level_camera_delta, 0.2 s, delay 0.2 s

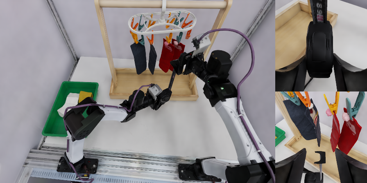R 172 486 493, -51 11 85, 86 4 51, 55. L 129 748 457, 85 15 50, 51 -1 -86, 44. Camera 889, -1 83 56, 100 1 0

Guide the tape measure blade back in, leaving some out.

R500501500500500500445 L500501500500500500456
